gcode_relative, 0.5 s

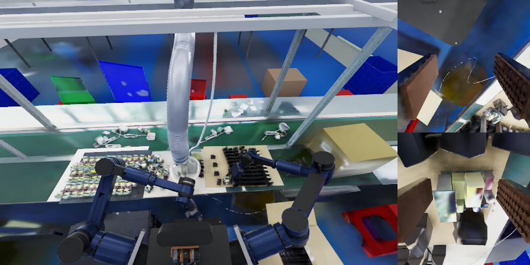R 419 -268 32, -9 36 -93, -100 -1 9, 60. L 167 -31 170, 9 -17 -98, 87 50 0, 53. Camera -82 -44 1189, 65 -1 -76, -4 -100 -2

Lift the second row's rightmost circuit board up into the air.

T1 G91 G1 X3.5 Y-7.0 Z16.6 A0.0 B-0.2 C-0.2 S60.7
T2 G91 G1 X0.0 Y0.0 Z0.0 A0.0 B0.0 C0.0 S54.2
